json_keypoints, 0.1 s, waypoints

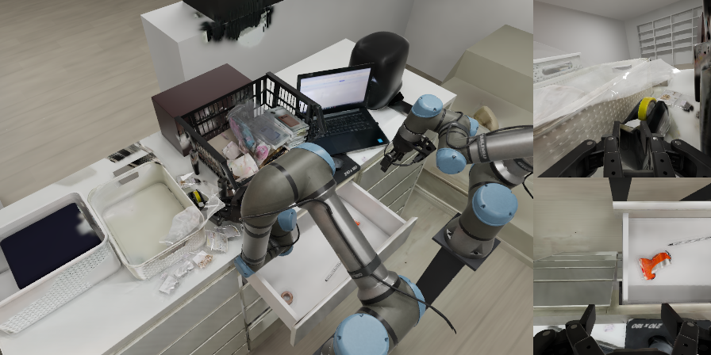R 345 -301 542, 14 0 -99, 0 100 0, 84. L 658 311 494, 84 51 -18, 48 -86 -19, 29. Camera -67 642 1538, 50 -42 -76, -65 -76 0
{"right": {"points": [328.0, -300.7, 660.8, 344.6, -352.7, 541.9, 344.7, -248.4, 542.0]}, "left": {"points": [556.7, 249.8, 515.1, 669.8, 289.3, 489.4, 646.2, 331.8, 498.7]}}

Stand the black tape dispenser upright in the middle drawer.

{"right": {"points": [327.2, -300.3, 660.8, 343.9, -352.7, 542.2, 344.6, -248.8, 541.8]}, "left": {"points": [557.0, 250.7, 514.7, 663.1, 302.6, 491.5, 653.6, 319.9, 495.2]}}
